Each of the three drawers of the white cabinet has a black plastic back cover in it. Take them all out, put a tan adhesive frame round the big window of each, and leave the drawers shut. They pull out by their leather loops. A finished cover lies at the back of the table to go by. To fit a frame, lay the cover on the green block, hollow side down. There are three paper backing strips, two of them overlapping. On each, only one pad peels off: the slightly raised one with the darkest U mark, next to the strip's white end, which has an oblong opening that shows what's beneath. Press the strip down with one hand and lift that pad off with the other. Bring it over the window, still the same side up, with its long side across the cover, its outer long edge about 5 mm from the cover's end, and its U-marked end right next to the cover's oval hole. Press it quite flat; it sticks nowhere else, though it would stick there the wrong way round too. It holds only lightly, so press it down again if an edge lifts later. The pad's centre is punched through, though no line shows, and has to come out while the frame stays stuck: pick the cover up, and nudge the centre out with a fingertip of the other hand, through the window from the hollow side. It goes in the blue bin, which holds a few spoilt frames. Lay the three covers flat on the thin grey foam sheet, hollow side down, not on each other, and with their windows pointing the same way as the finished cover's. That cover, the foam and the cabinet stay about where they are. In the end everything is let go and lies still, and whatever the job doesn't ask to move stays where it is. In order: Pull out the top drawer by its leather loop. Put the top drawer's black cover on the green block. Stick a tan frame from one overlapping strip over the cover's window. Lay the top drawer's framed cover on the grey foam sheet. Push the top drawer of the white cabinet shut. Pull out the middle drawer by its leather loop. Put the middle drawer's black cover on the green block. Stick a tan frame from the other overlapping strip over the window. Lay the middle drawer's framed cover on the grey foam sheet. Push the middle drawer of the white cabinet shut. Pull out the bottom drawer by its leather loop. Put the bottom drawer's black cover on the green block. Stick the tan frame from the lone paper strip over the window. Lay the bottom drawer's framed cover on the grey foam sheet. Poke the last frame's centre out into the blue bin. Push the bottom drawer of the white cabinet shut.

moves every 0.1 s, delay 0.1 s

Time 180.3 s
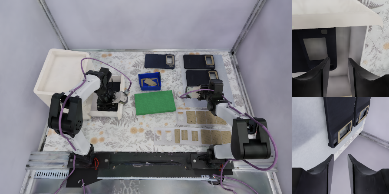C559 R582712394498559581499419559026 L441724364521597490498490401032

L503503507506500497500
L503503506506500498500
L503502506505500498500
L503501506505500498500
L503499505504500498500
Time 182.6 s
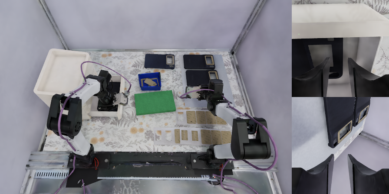C559 R582712394498559581499419559026 L442728365524597497498497400032

L500514500
L500513499
L500512499
L500510498497500501500
L500510498497500501500
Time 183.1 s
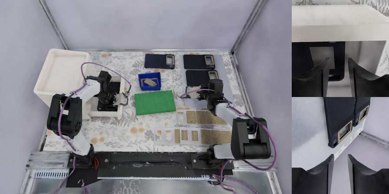C559 R582712394498559581499419559026 L442729366524597498498499400032

L500509497496500501500
L500509497496500501500
L499508497497500501469
L500504499498500500469
L500501500500500500480
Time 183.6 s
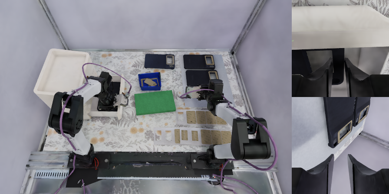C559 R582712394498559581499419559026 L442732366524597496498496400019

L500500500500500500484
L500500500500500500484
L500500500500500500484
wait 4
R499500497499503501500 L499492498499500497490
R499500494497506503500 L499484496499500494490
R498500490495511506505 L500472494500500490490
R498499486492516508505 L501461492500499486490
R498499480490520510507 L501450492500499488490
